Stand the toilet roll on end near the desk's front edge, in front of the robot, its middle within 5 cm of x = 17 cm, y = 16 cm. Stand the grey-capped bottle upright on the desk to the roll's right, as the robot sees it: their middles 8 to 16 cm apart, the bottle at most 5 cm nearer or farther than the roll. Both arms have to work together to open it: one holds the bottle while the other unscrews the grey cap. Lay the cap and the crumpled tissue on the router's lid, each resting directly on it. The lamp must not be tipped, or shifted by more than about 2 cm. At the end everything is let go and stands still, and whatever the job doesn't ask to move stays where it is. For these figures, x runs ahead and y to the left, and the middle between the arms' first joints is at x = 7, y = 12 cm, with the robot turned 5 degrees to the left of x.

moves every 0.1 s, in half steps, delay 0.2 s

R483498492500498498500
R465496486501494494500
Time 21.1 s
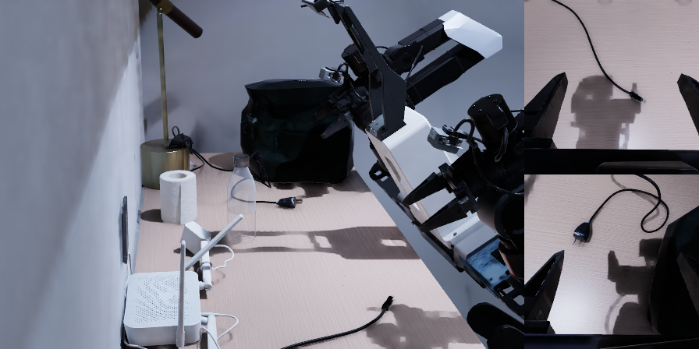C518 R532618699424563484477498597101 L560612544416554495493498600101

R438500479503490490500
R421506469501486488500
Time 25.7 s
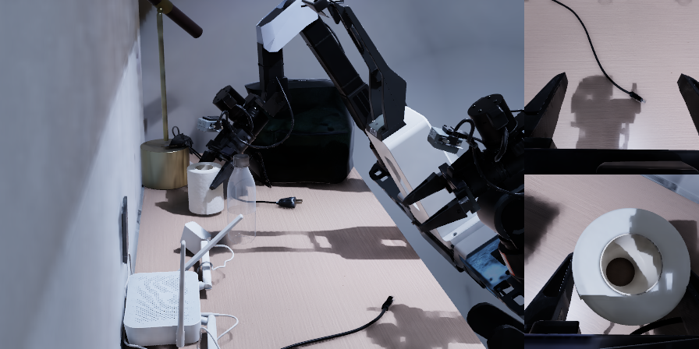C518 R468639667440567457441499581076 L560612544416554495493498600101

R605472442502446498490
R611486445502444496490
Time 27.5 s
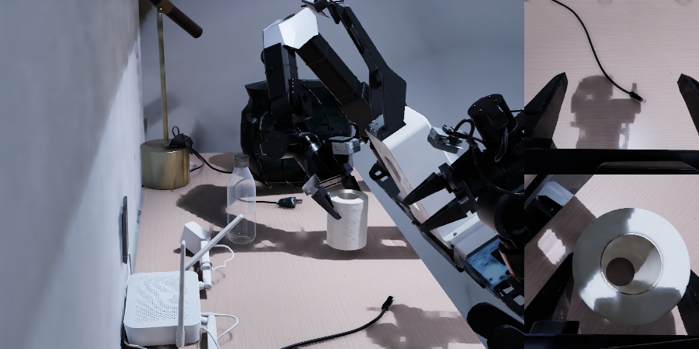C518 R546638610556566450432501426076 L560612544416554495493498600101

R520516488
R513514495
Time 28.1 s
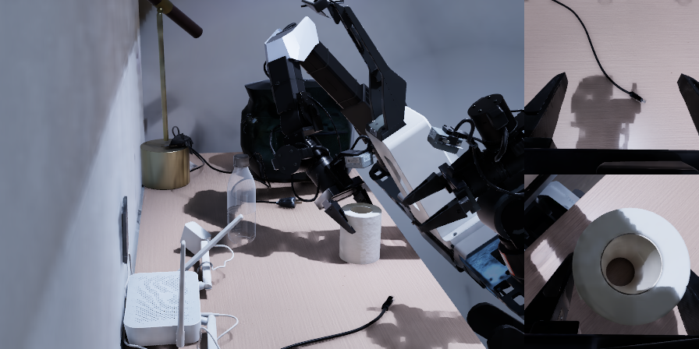C518 R551643607557566451435500424076 L560612544416554495493498600101

R506502499
R506502499
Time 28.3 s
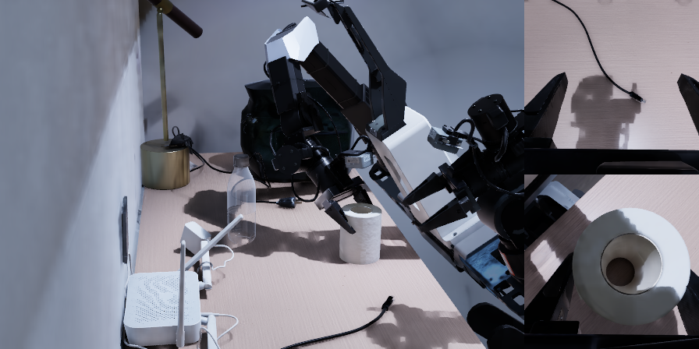C518 R551643607557566451435500424076 L560612544416554495493498600101

R506502499
R504502498
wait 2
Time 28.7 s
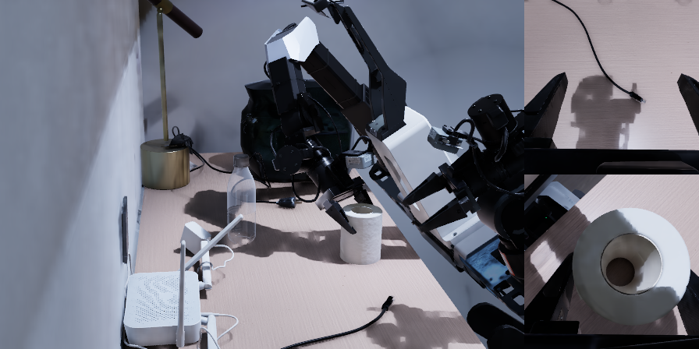C518 R551643607558565451435500424076 L560612544416554495493498600101

hold
R500500500500500500525
R500500500500500500525
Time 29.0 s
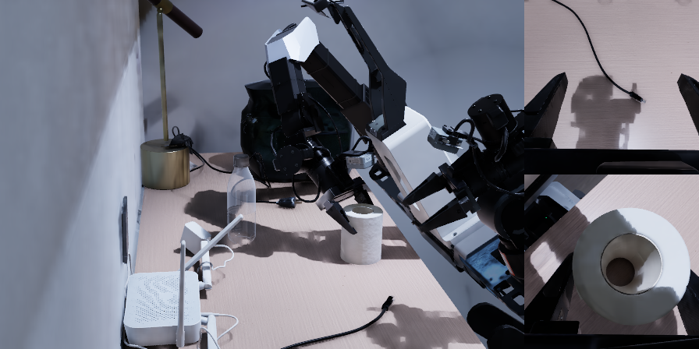C518 R552643607558565451435500424076 L560612544416554495493498600101

R500500500500500500521
hold
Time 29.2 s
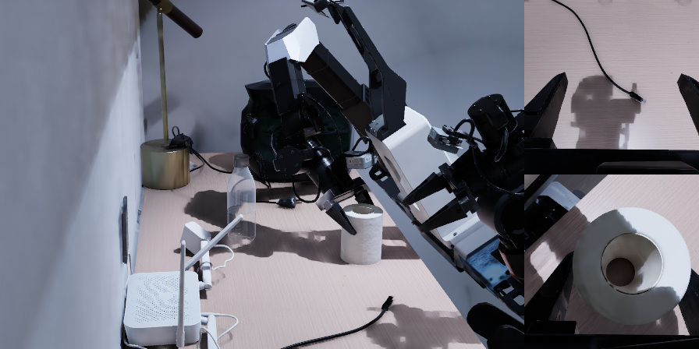C518 R552643607558565451435501424096 L560612544416554495493498600101

R496496500
hold
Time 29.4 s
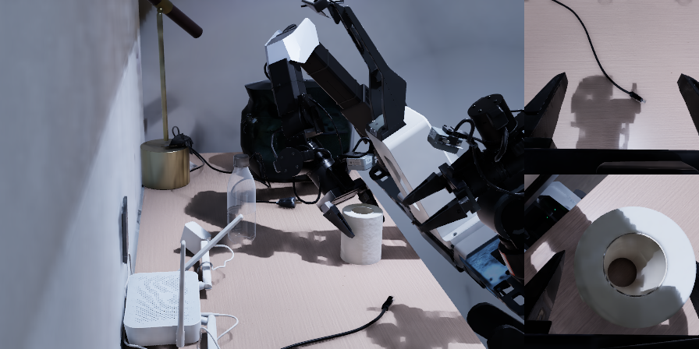C518 R552644607558565452435501424100 L560612544416554495493498600101

hold
R484488512
R469476525
R446462546506508501500
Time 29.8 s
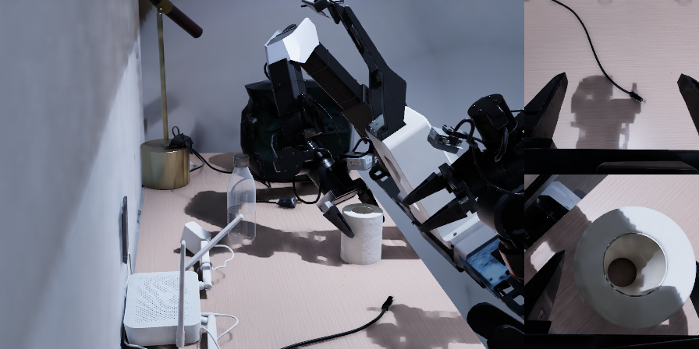C518 R552643607558566452436501423100 L560612544416554495493498600101

R428454562510516503500
R420456579515530506500
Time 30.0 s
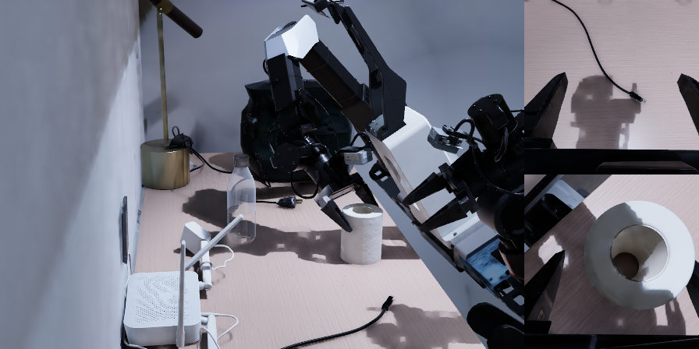C518 R548640612558566453436502423100 L560612544416554495493498600101

R421466591521540507500
R424476600526542505478
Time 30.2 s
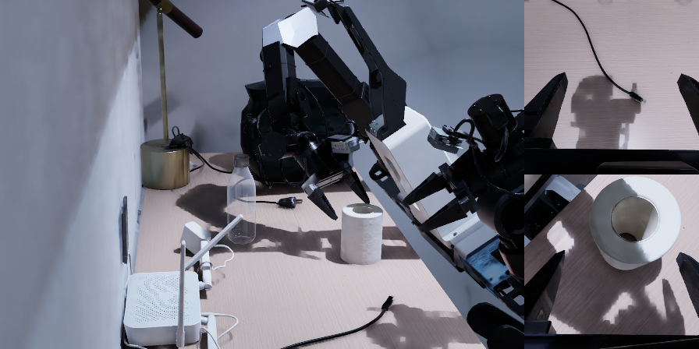C518 R541635618553569451429504429100 L560612544416554495493498600101

R424480598524542503478
R420484597522544505487
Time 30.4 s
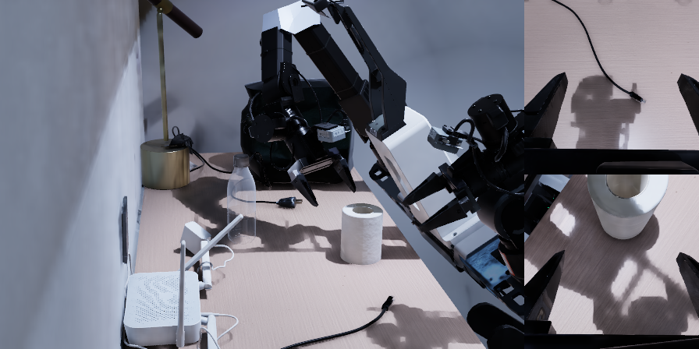C518 R536633625547573450422507437096 L560612544416554495493498600101

R420486597522544505500
R422488600524544505500
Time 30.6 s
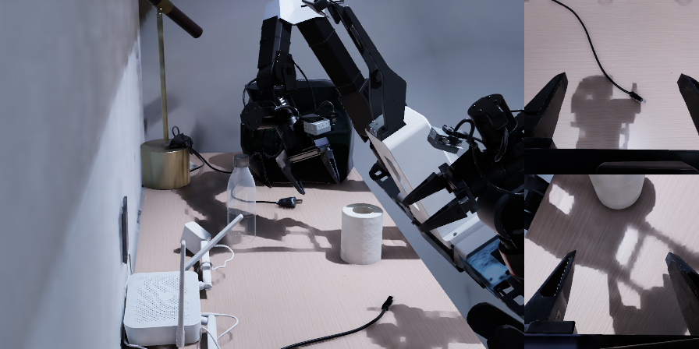C518 R529631634540577450414511449079 L560612544416554495493498600101

R422488600524546505500
R420488599521548507500
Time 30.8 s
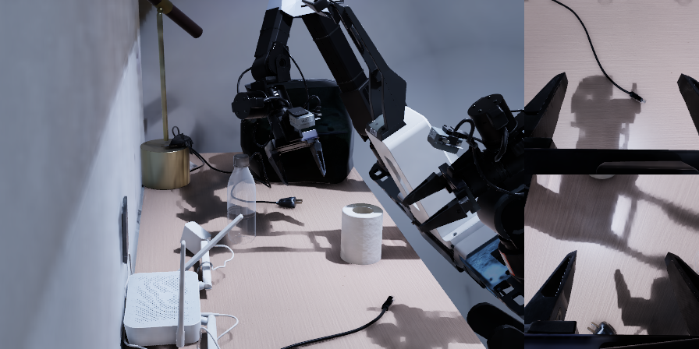C518 R520630646530582451407514466078 L560612544416554495493498600101

R420488599521548509500
R422488602521548510500
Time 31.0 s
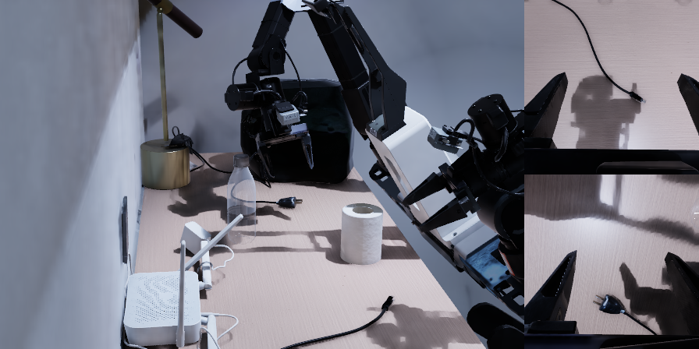C518 R514629653523585453404514478078 L560612544416554495493498600101

R423490604521550510500
R425492604523552511500
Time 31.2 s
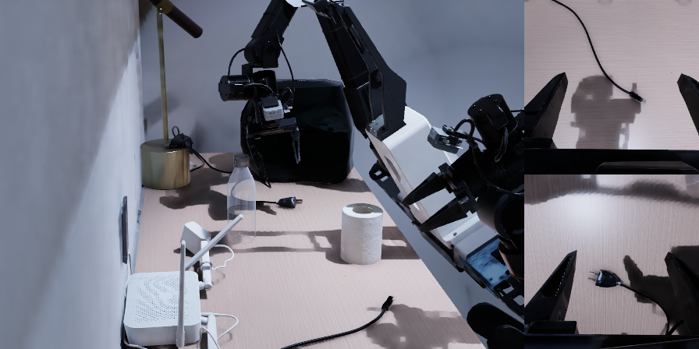C518 R505628664512590458401512498078 L560612544416554495493498600101

R427494606523550513500
R429496606523548513500
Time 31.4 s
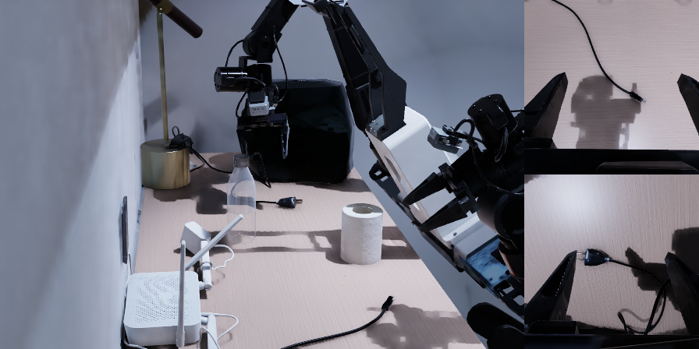C518 R500627671504592461401509511078 L560612544416554495493498600101

R429498608521550512500
R431504609520550514500
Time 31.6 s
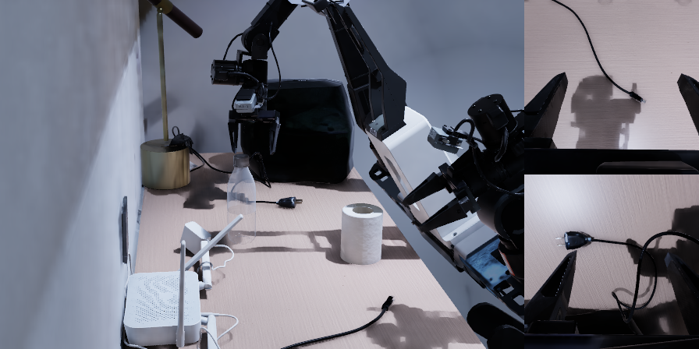C518 R494627681495595468404504527078 L560612544416554495493498600101

R435514611520548514500
R441526610519544512500
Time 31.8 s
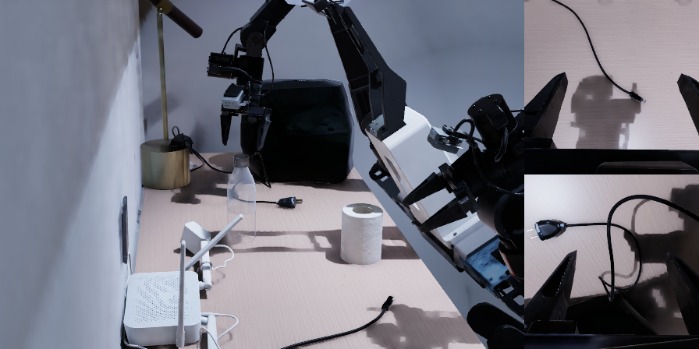C518 R485627693484596478412495547078 L560612544416554495493498600101

R443534612517542512500
R445538610511540511500
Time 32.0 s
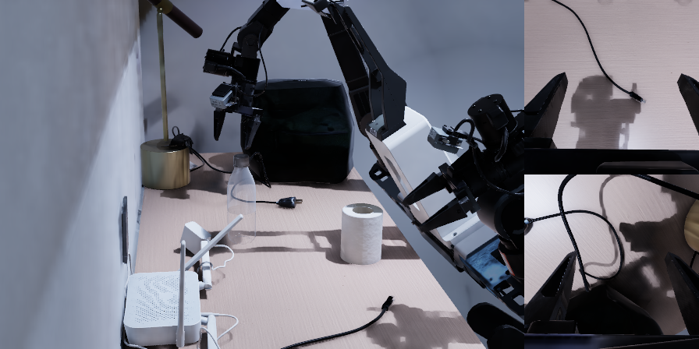C518 R481628701478596485418490556078 L560612544416554495493498600101

R447538611507538511500
R447534613501536510500
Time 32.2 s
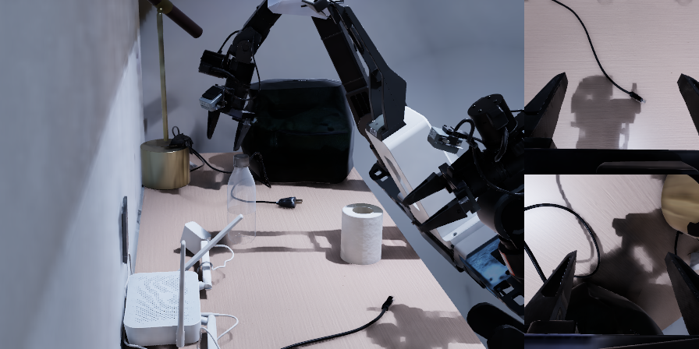C518 R475631711472596493427484566078 L560612544416554495493498600101

R447530613497534512500
R448526617493532511500
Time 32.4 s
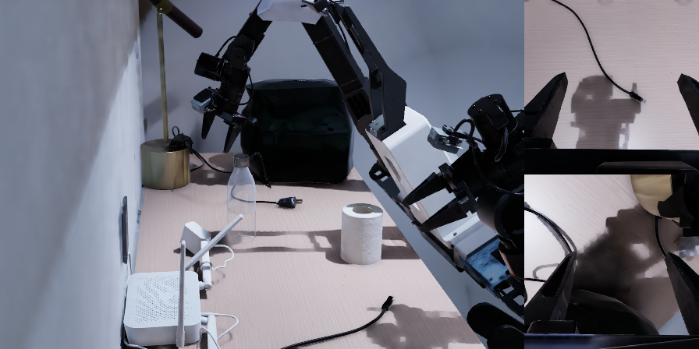C518 R470634721468595498436480574078 L560612544416554495493498600101

R448524617489532511500
R446524615482538514500
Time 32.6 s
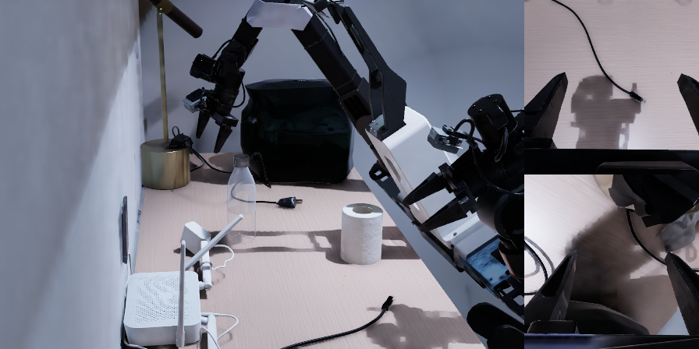C518 R464637731464593499445480581078 L560612544416554495493498600101

R447526609476542515500
R459528576471542509500
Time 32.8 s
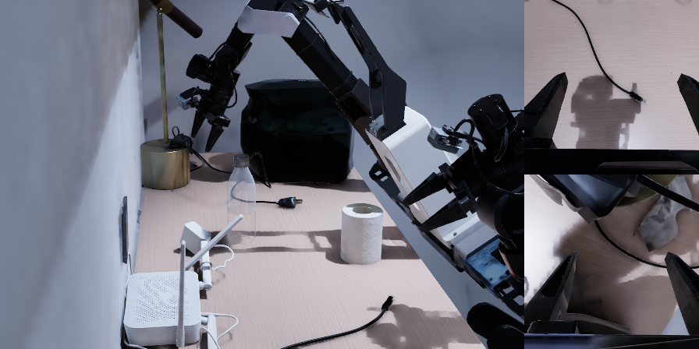C518 R459639741460592498456483588078 L560612544416554495493498600101

R468526549470542502500
R484516520482524500500
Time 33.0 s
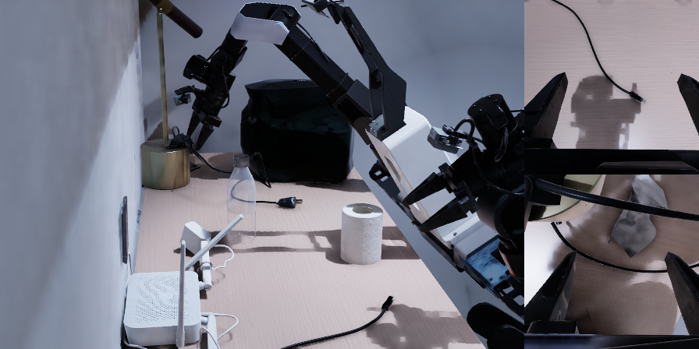C518 R454641749455589496470490595078 L560612544416554495493498600101

R493504509496506502500
R499498506
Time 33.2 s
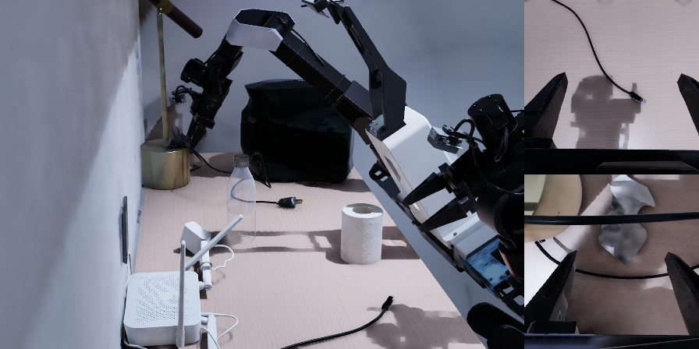C518 R451644753455589493483499598078 L560612544416554495493498600101

R502498504
R502498504
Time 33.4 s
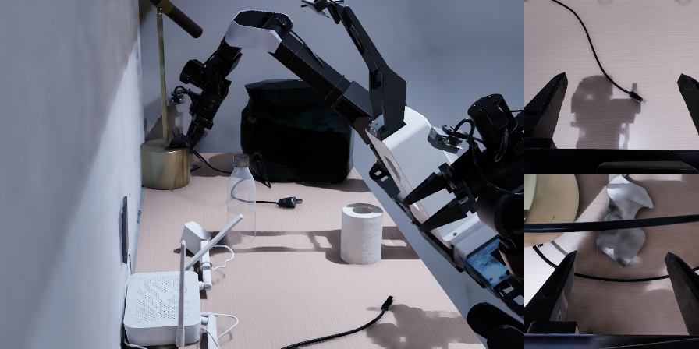C518 R451644753454589492484500599078 L560612544416554495493498600101

R501496506
R500498504
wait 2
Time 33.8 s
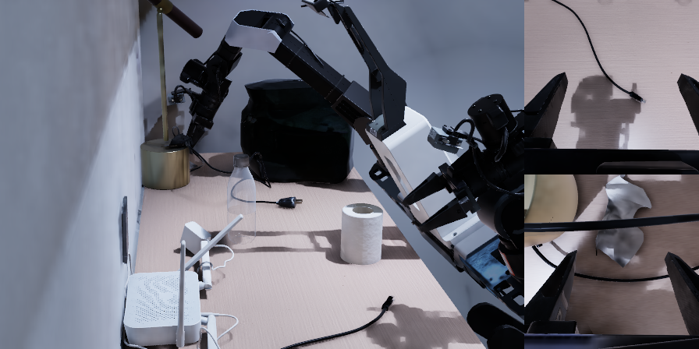C518 R451644754454588492484500599078 L560612544416554495493498600101

hold
R498516500500502500500
R496530498500504500500
R496548496
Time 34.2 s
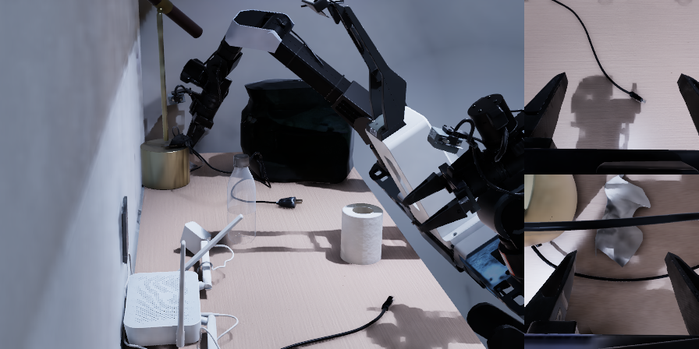C518 R450644754453588493485500599078 L560612544416554495493498600101

R497562492496502496500
R497558492
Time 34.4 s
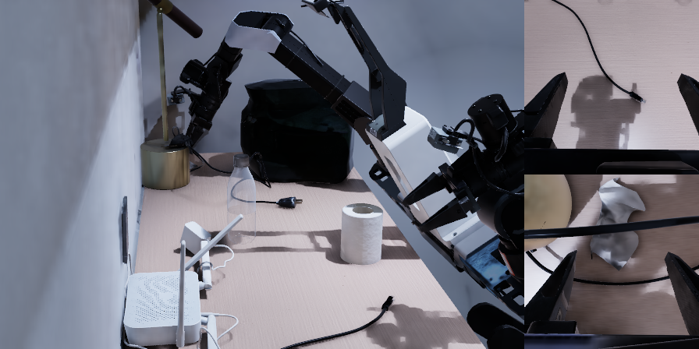C518 R450646755452588494486499599078 L560612544416554495493498600101

R497550494
R497536494
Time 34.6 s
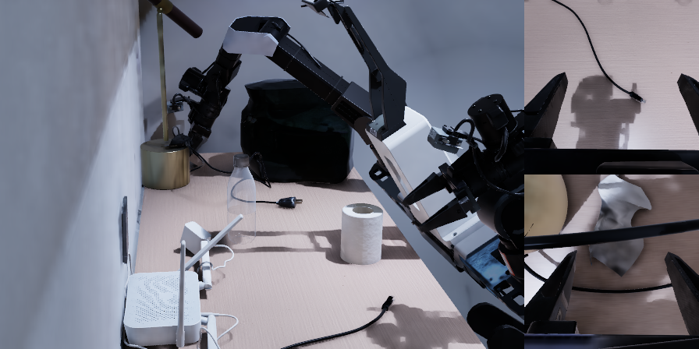C518 R449651754453588494487500599078 L560612544416554495493498600101

R499528494
R501522494
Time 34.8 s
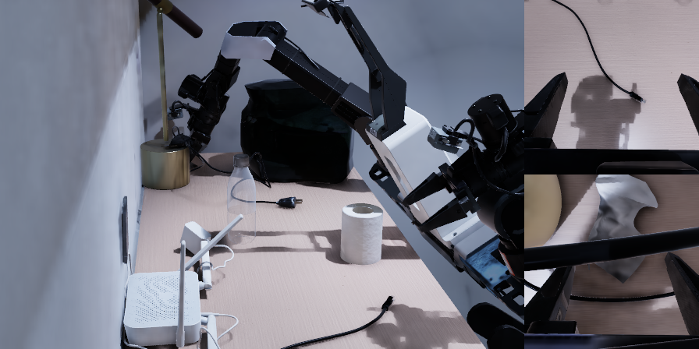C518 R449655754454588494487500599078 L560612544416554495493498600101

R502518496
R502512496500500500460
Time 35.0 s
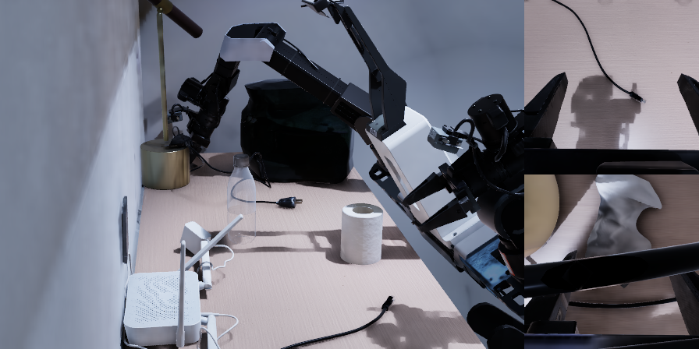C518 R449657754453588494487500599078 L560612544416554495493498600101

R500508496500500500460
R501506494500500498460
